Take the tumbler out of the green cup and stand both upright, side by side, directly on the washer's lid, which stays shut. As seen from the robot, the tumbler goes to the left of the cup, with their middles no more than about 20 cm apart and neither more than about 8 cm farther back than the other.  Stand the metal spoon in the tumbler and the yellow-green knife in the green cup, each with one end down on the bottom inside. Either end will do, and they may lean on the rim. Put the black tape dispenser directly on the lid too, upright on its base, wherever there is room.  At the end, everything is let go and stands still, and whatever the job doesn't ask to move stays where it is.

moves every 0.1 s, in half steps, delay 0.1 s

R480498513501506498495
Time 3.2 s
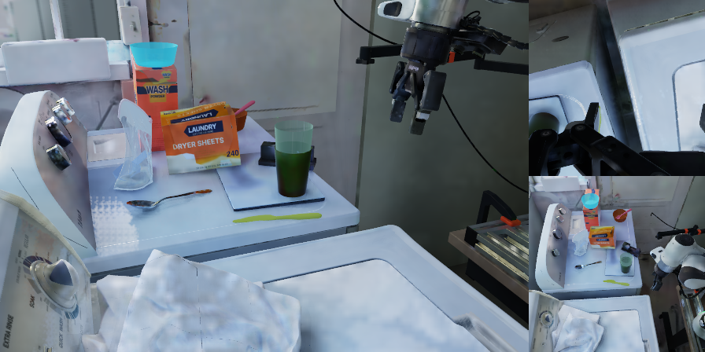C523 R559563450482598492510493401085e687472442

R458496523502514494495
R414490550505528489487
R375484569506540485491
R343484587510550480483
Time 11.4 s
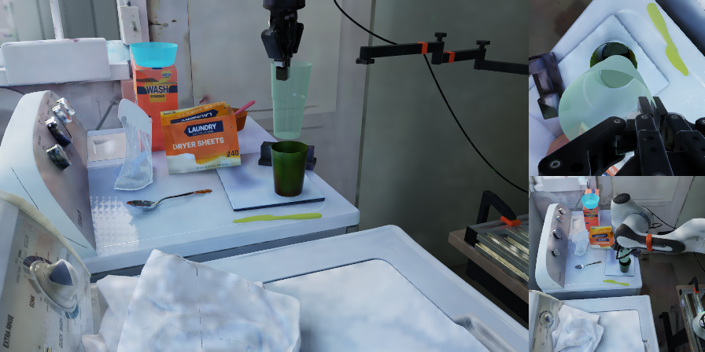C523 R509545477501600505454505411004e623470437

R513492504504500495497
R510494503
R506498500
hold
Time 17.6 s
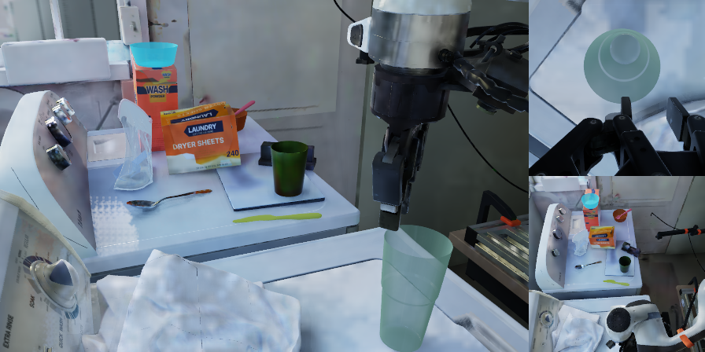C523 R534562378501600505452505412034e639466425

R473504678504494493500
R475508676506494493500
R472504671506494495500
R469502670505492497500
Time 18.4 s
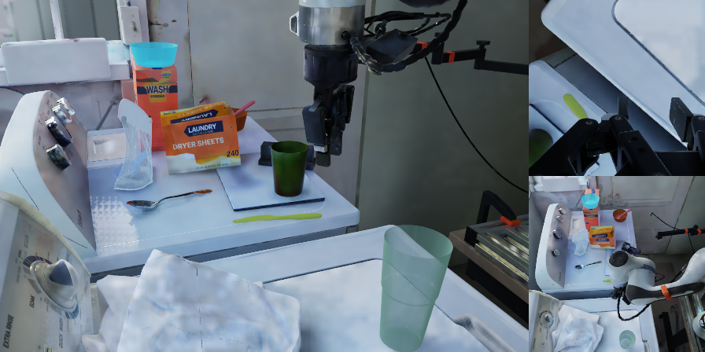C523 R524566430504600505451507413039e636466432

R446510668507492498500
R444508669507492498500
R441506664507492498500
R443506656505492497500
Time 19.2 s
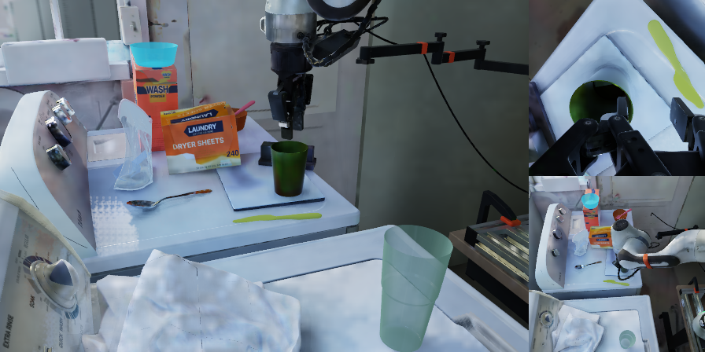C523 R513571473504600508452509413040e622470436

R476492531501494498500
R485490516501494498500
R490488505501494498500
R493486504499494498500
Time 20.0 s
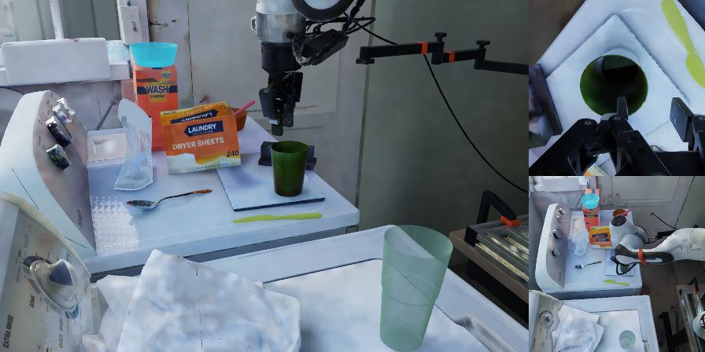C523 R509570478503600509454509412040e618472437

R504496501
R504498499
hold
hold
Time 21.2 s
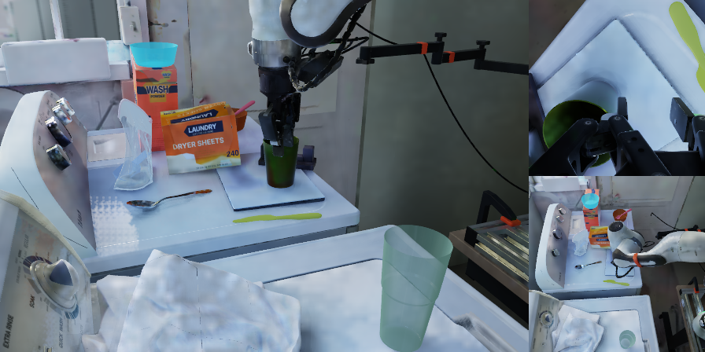C523 R510584479508599508455511412040e612476437

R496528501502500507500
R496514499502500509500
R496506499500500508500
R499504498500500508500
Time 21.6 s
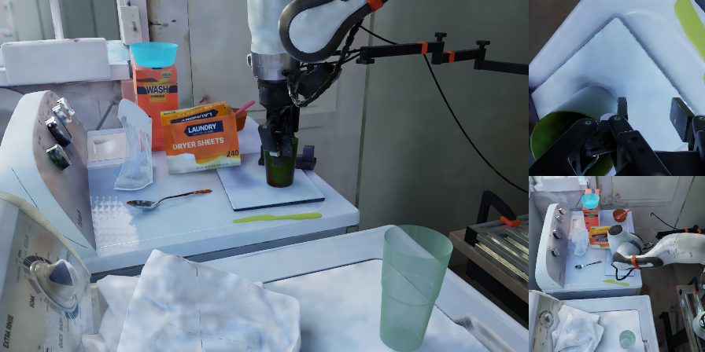C523 R510587479508599509455511412040e610477437

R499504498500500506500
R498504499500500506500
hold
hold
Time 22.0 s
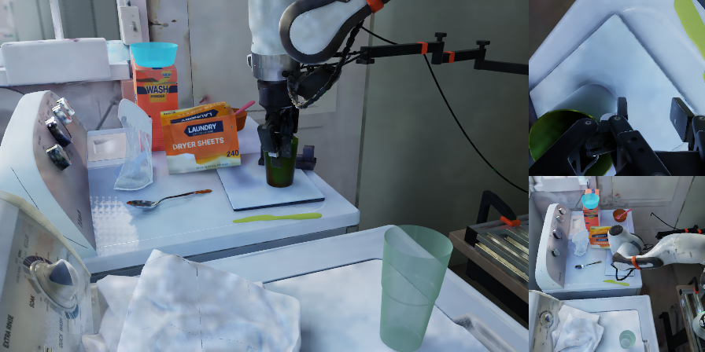C523 R509588479507599509454511412040e610477437

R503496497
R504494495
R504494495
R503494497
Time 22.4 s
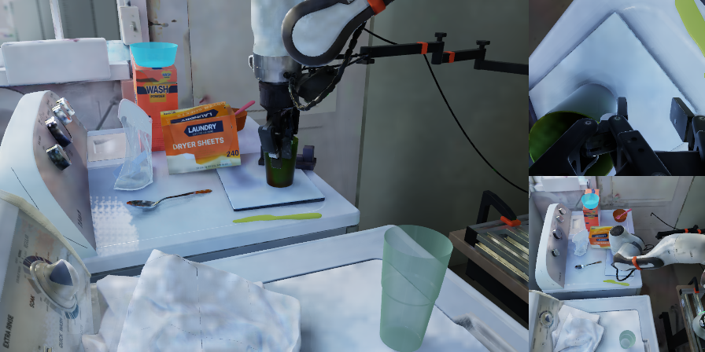C523 R509588479505599509454510412040e611476437

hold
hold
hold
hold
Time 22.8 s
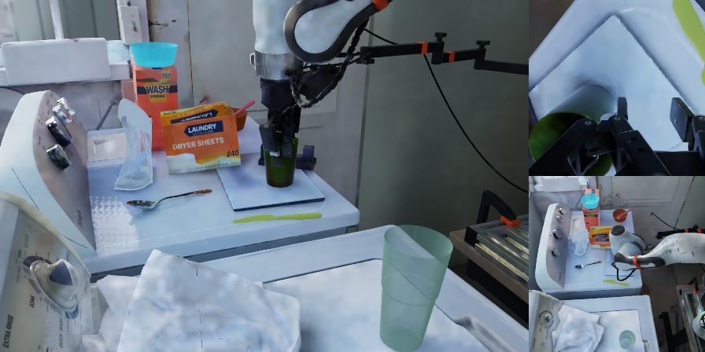C523 R510587479505600508454510412040e612476437

hold
R499484502
R498466501
R492438519
R487416538
R485422556
R484440568
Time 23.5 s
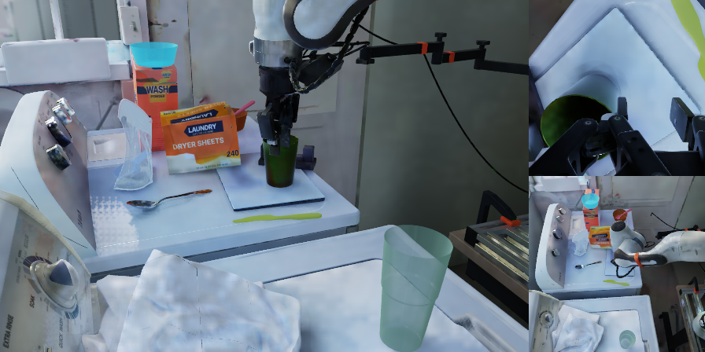C523 R508580481503600508454508412040e613475438

R486464561502498494500
R486484548502498492500
R487498530500500492500
R487506515500500492500
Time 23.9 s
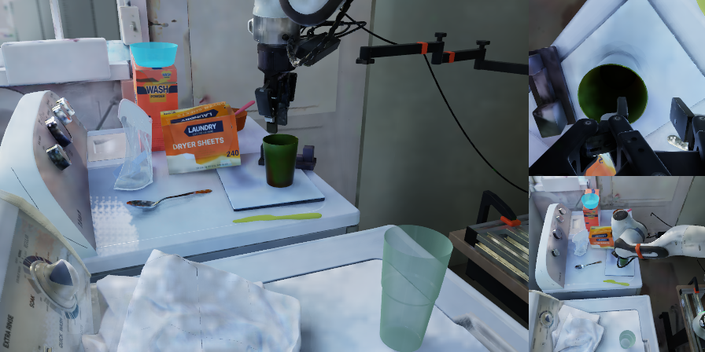C523 R507573489502600509454509412040e613475439

R489506507500500492500
R492504506500500494500
R494502505500500494500
R494502505500500494500
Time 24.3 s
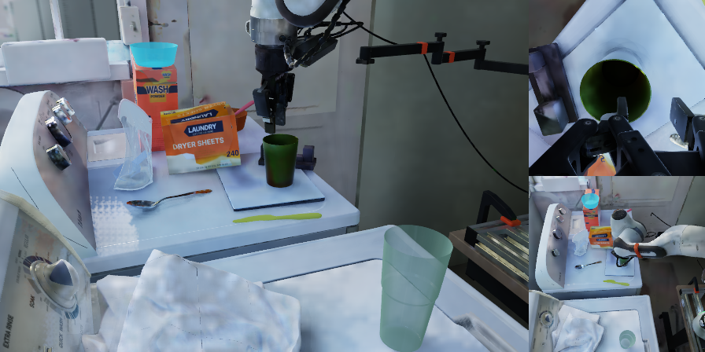C523 R506574490502600509454509412040e612476440

R494502505
R494502505
R496502501
hold
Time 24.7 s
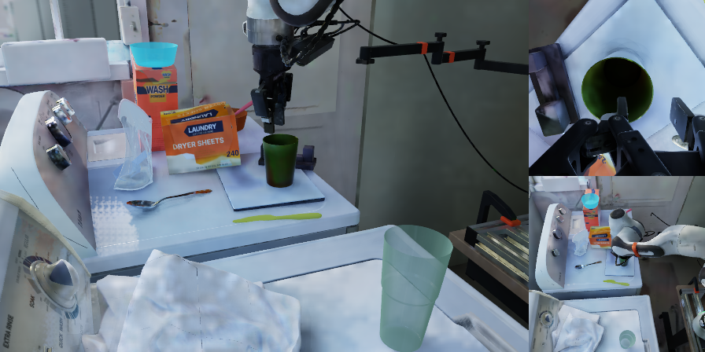C523 R505574491505600509454510412040e610477440

hold
hold
R504498499
R504498501
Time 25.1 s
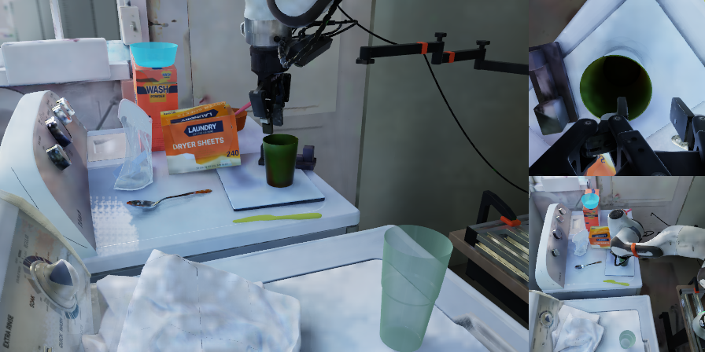C523 R505574491505599509454510412040e609477440

R504498499
R502498499
R503498497
R503498497
R503498497
R503498497
R503498497
R503498497
R503498497
R503500497
R503500497
R503522497
R502542499
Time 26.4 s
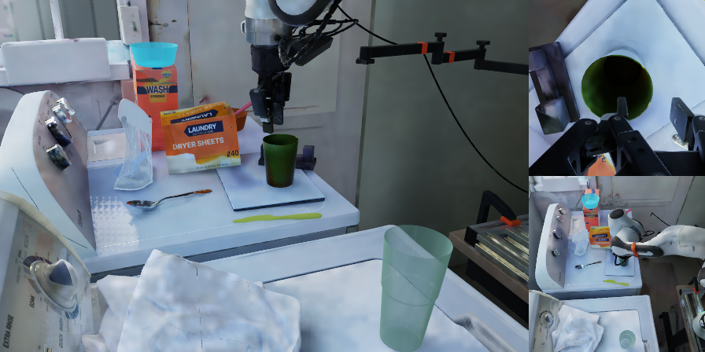C523 R505574491505599509454510412040e609477440

R498564499
R491576502
R484574506
R481568509
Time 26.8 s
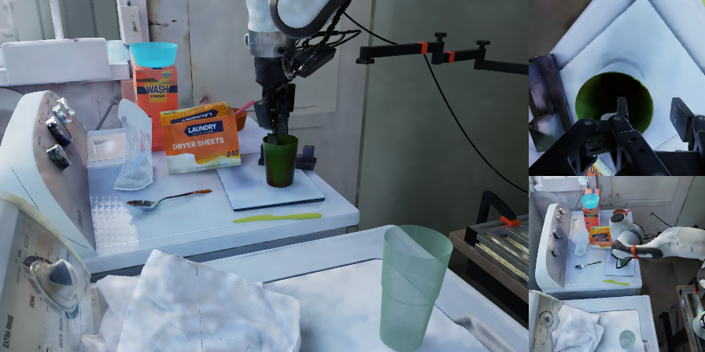C523 R508582489507599508454510412040e608478439

R480546511
R480528511503498505500
R480516511503498505500
R478510510503498505500
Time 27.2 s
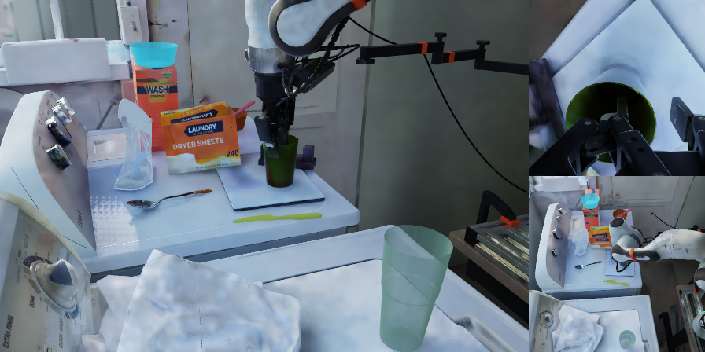C523 R508586489508599508454510412040e607479439

R478510510503498505500
R478510510503498505500
R483510509
R487510509
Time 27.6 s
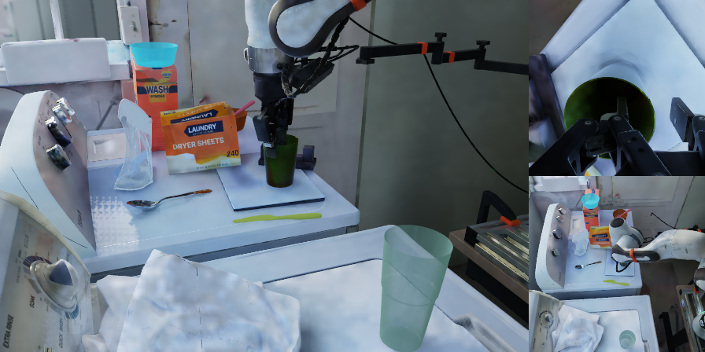C523 R507586490506599508454510412040e606479439

R491506508
R494502505
R495498503
R498496501
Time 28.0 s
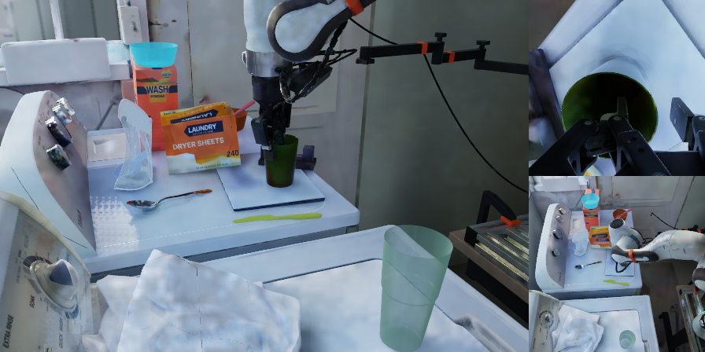C523 R505588490505599509455510412040e605480440

hold
hold
hold
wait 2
R502500499500500500460
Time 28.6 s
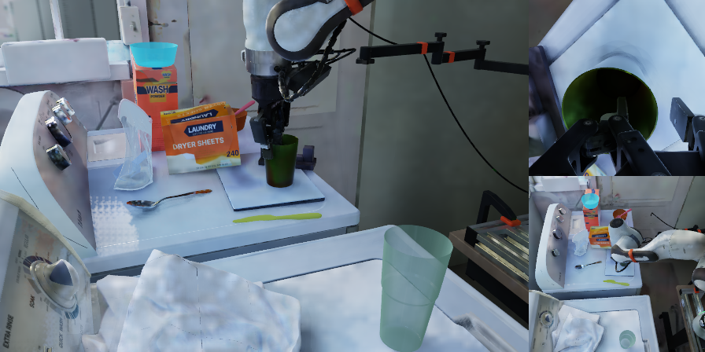C523 R505587491505599509455510412040e605480440

R502500499500500500460
R502500499500500500463
R502500499500500500472
R502500499500500500481
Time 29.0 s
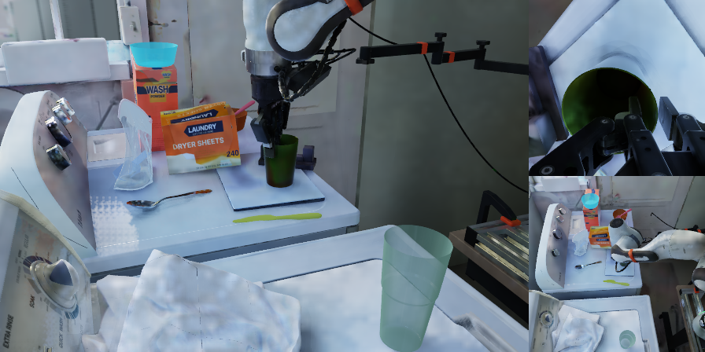C523 R505587491505599509455510412015e605480440

R502500499500500500490
hold
hold
R502474499
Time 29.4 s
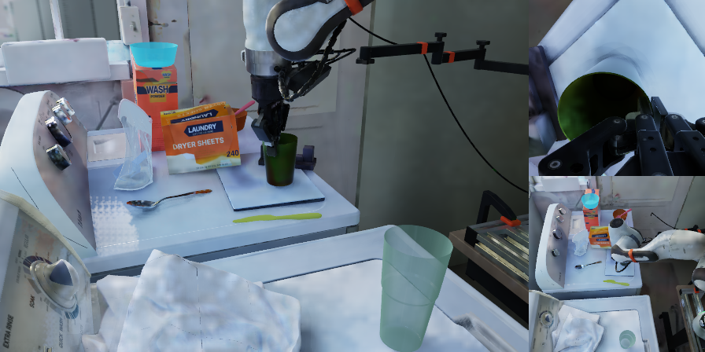C523 R505587491505599509455510412004e606480440

R502450499
R502418499
R506392500
R510398501
R512414503
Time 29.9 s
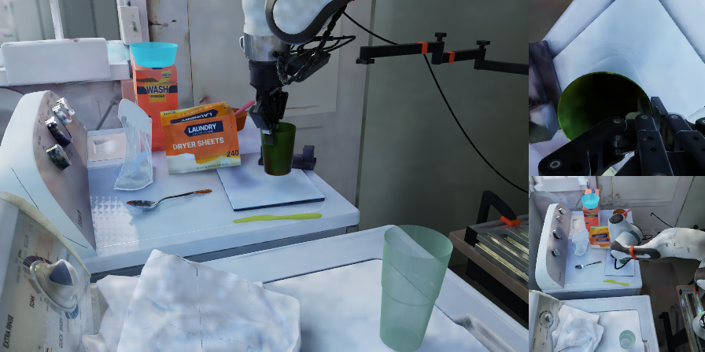C523 R503579490503600508454509411004e607479440

R515446506
R514472508
R514486510504500495497
R512492510504500495497
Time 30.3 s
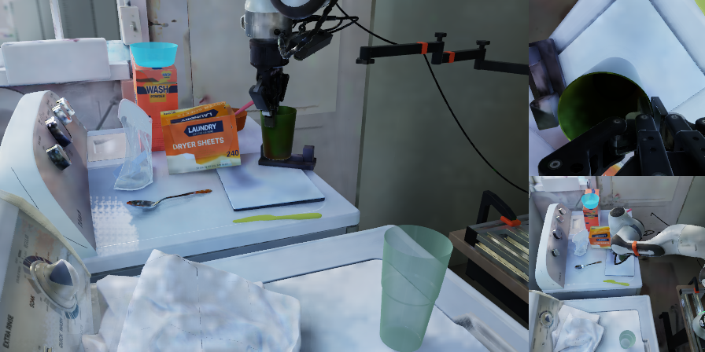C523 R504571489502600507454508411004e610477440

R512490510504500495497
R508490509
R505492506
R501494502
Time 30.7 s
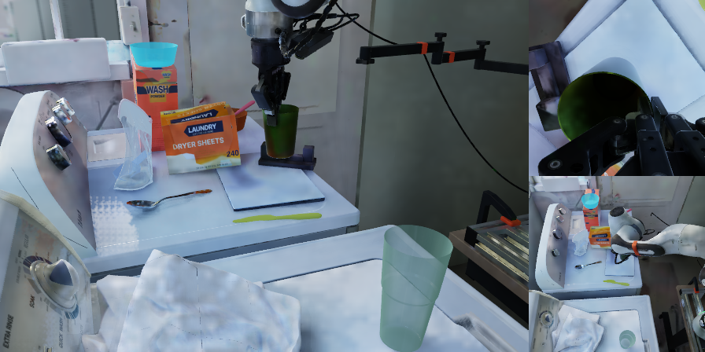C523 R505571491504600508454509411004e610477440

hold
hold
hold
hold
R505502474
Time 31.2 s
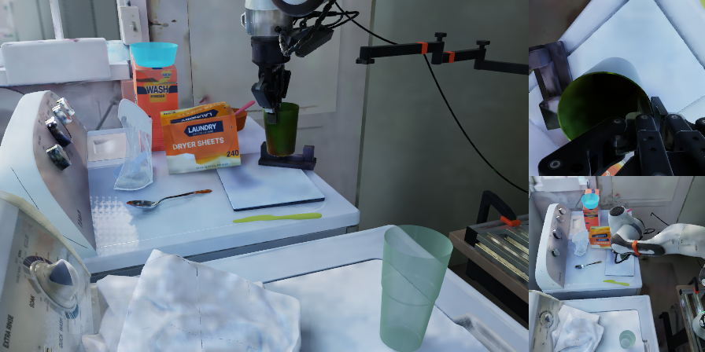C523 R505570491505600509455510411004e611477439

R512502451
R528504404
R543506362
R556506333
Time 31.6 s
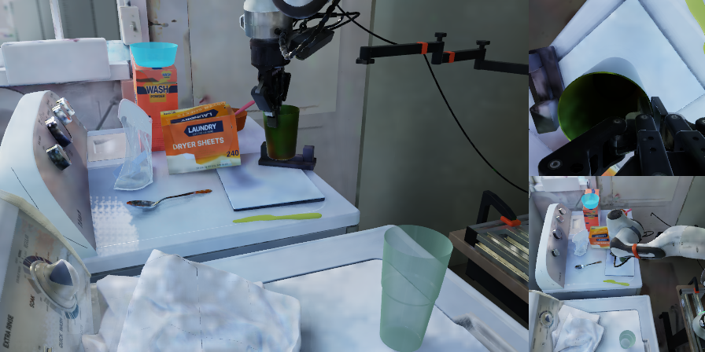C523 R506571481506599509455511411004e613475437

R562504318
R565504315
R564506319500502506497
R561508322500502508497
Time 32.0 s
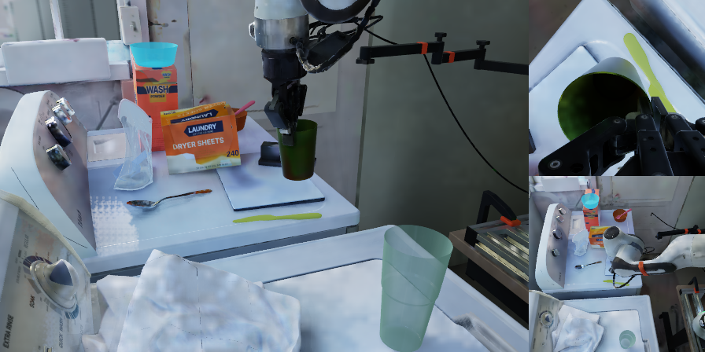C523 R513571456509599509456512411004e621471433

R558510325500502508497
R555512327499502510497
R553512328499502510497
R552512330499502510497
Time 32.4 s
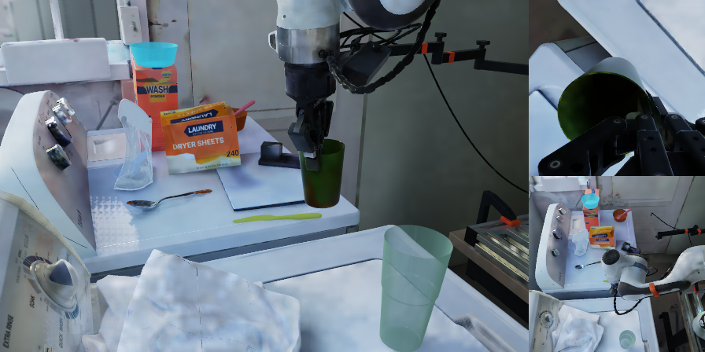C523 R521571429509599510456512411004e629468429

R551510334500502508497
R543520354498504508497
R535530375498504508497
R522552419498504508497
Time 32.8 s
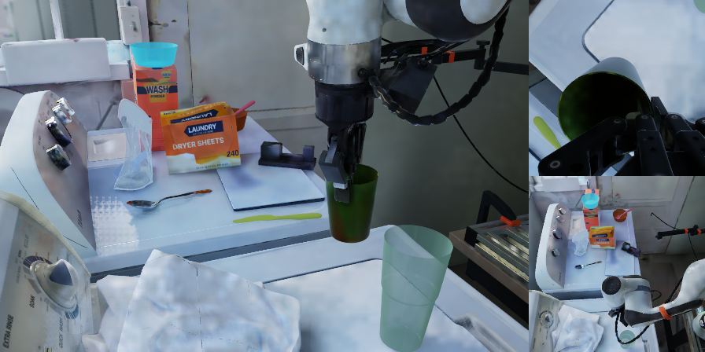C523 R530573401507599511456513411004e633467426

R510570451496504507497
R500576477496504505497
R495574490496504505497
R492560491496504505497
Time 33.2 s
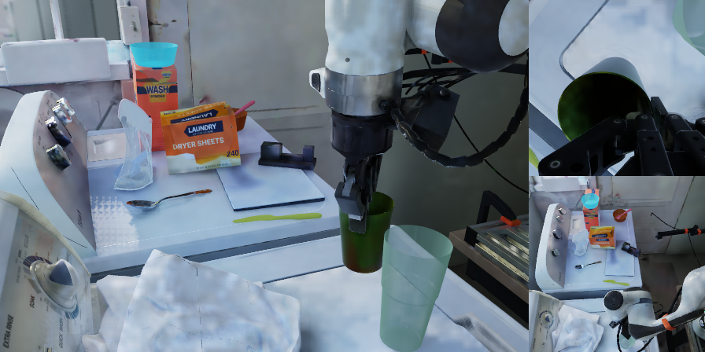C523 R532580396507599511456512411004e633467425

R492548491496504505497
R492540493496504505497
R492536493496504505497
R492528493496504505497
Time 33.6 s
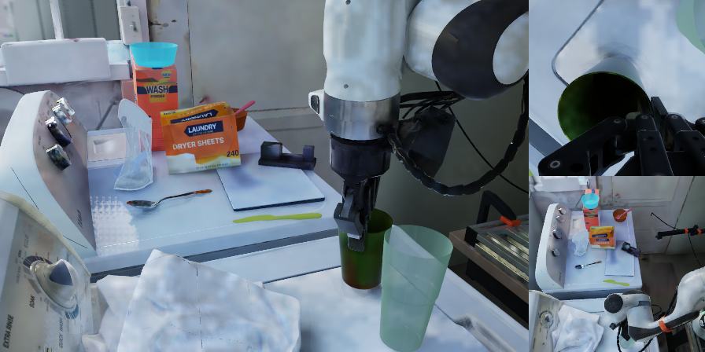C523 R532586396507599511456513411004e630468423

R492520493496504505497
R492516493496502505497
R492512493496502505497
R492512493496502505497
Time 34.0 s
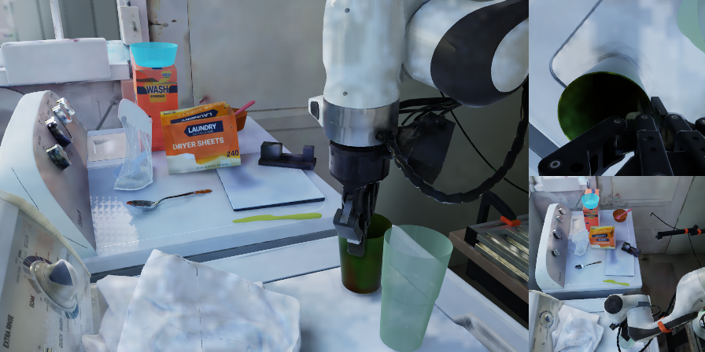C523 R532588396507599511456513411004e629468423

R492512493496502505497
R493512494
R497508495
R499508498
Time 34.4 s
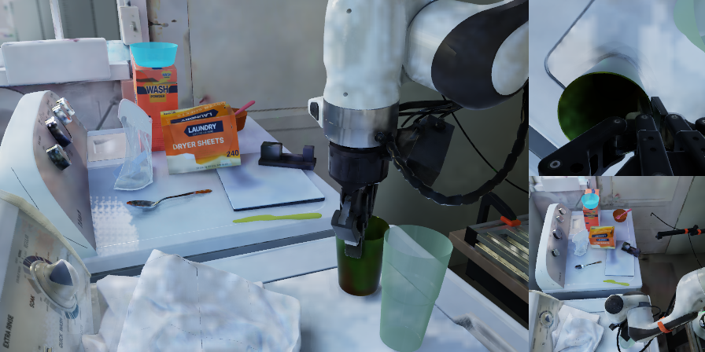C523 R531588395505599510455511411004e629468423

R501508498
R501508498
R501508498
R501506498498502499516
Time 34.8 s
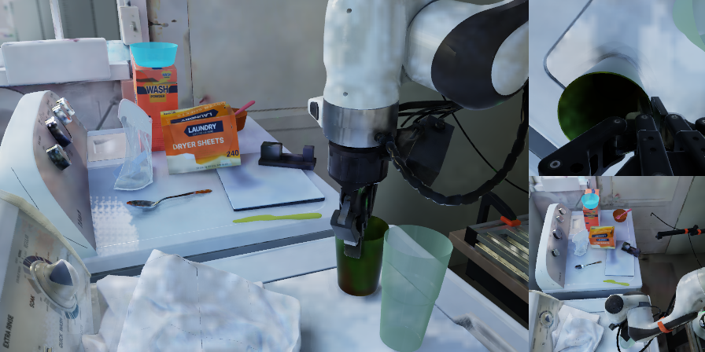C523 R531588395505599510455511411004e629468423

R501506498498502499516
R502504499498502499529
R501498496498500499521
R501490496498500499512
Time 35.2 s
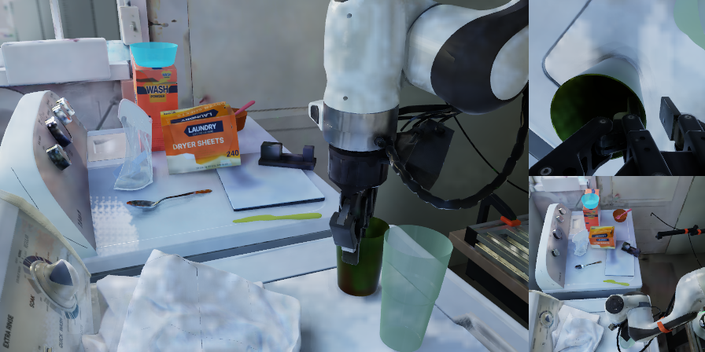C523 R531590395505599509455511412026e629468423

R501486496
R501464496
R501440498
R498396514
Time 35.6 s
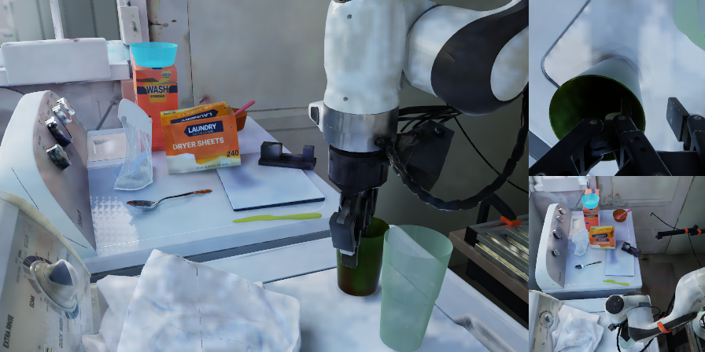C523 R531590395504599509454510412034e629468423

R499358531
R495376582499496498500
R491410629497490497500
R488456667497488495507
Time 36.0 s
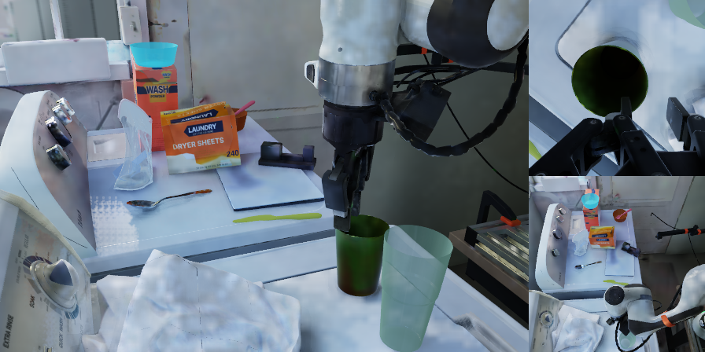C523 R528576400502600508454508412034e633467426

R488488682497486495507
R488504682497486495507
R484508673497484497500
R476508666496484499505
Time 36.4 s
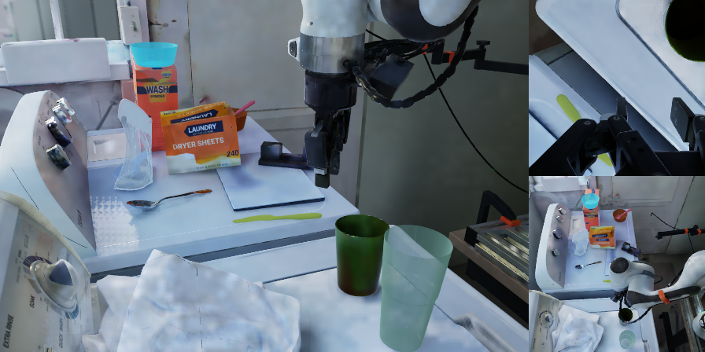C523 R524574431503600507458507410044e635466431

R470510664496484499500
R466512665496484499505
R459510667496486501500
R455510668496486501505
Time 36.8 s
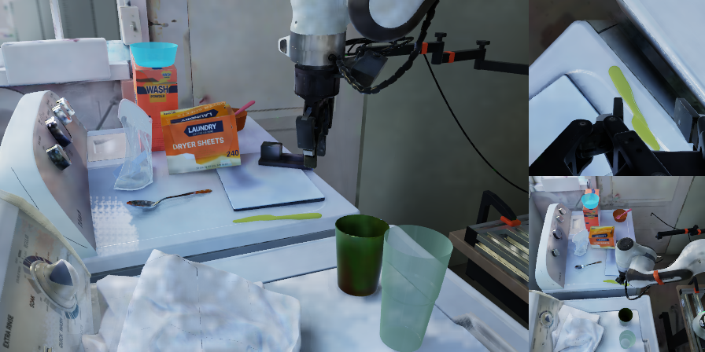C523 R522577454502600506462506408048e631467434

R452510669496484501500
R450510671496484499505
R447510672496484499500
R445510673496484499505
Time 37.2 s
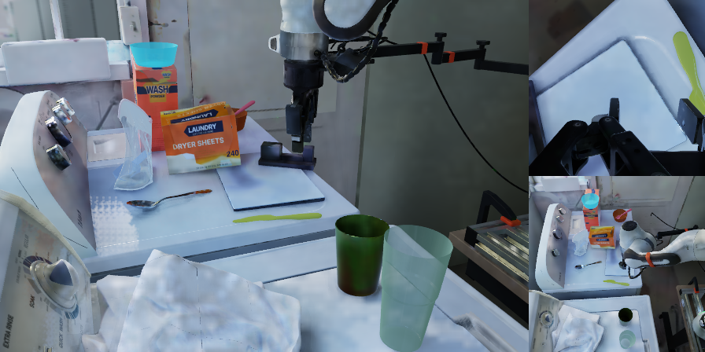C523 R517580484500600503467503406055e621471439

R447510674496484499500
R448510668497484497505
R452508661495484494500
R455504637495484494500
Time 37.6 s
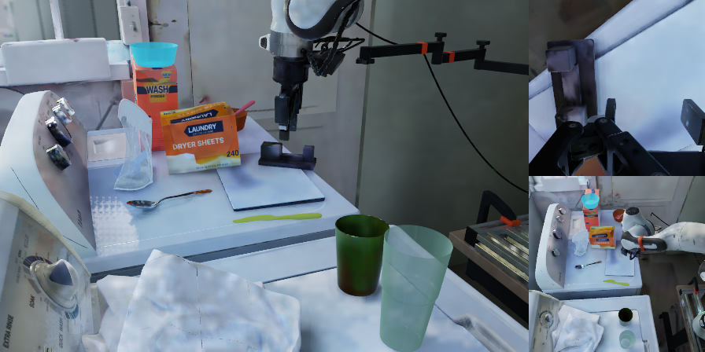C523 R512584511498600503471502404060e609479446

R457500617495486494500
R464496581495486494500
R468490553495488494500
R474486524495490496500
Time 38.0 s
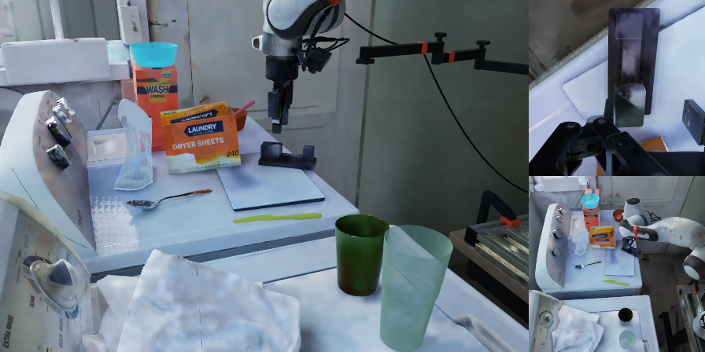C523 R509586528499600502473502404060e601487453

R480482504495490496500
R485480494495492496500
R491480489495492496500
R493480489495492496500
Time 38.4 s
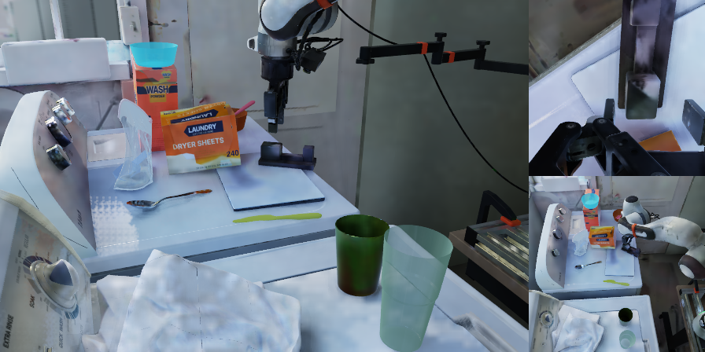C523 R507586529499600502474502403060e598490455

R495480490495494496500
R496484493496494499500
R499490496
hold
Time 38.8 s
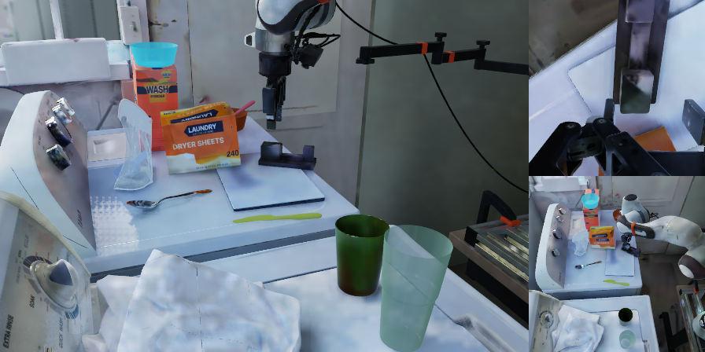C523 R506584528500600501477501403060e598490455

hold
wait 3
R499518504500504500500
R500538508500508500500
R499562512500510500500
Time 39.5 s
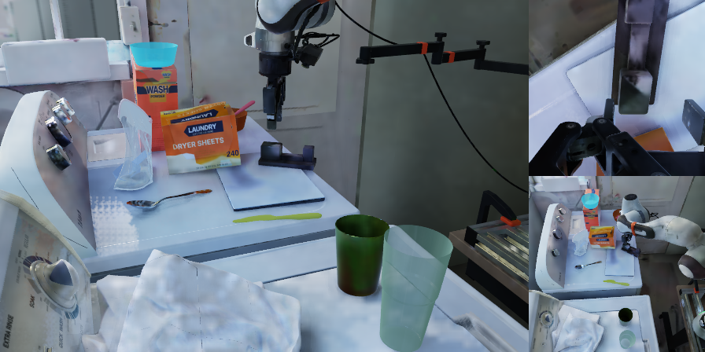C523 R507585528500600499477499403060e597491455

R497578516502512501500
R494582515504512501500
R490580512505510504500
R489564507505508504500
